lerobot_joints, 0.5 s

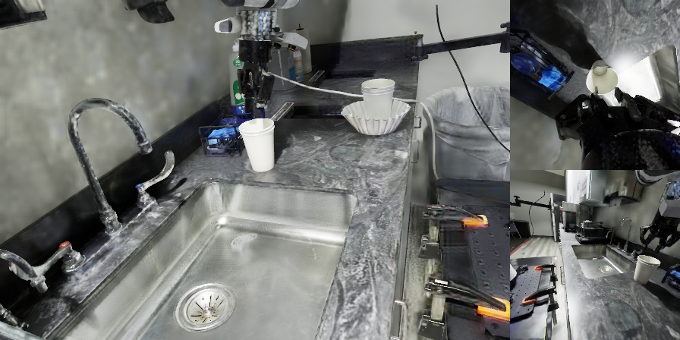R joints 12 23 -37 -109 32 128 -93, 604 -196 155, 14 16 -98, -77 64 0, 43. Camera 267 525 418, 40 -79 -47, -92 -37 -16
{"j1.pos": 12.4, "j2.pos": 22.6, "j3.pos": -37.1, "j4.pos": -109.5, "j5.pos": 31.7, "j6.pos": 127.9, "j7.pos": -92.7, "grip.pos": 49}

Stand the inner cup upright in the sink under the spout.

{"j1.pos": 11.8, "j2.pos": 23.9, "j3.pos": -36.7, "j4.pos": -108.9, "j5.pos": 32.6, "j6.pos": 127.9, "j7.pos": -93.5, "grip.pos": 50}
